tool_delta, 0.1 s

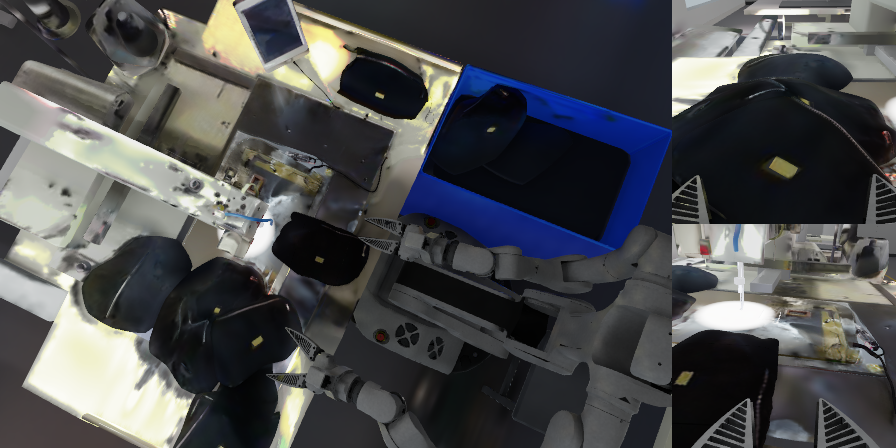R 88 1380 194, -87 38 31, 31 -6 95, 47. L -155 1344 -149, -83 46 32, 37 1 93, 119. Camera 1462, 0 99 15, 100 0 0

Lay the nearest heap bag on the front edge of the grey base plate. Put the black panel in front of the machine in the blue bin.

R501496504501499500501 L504498504500500499500
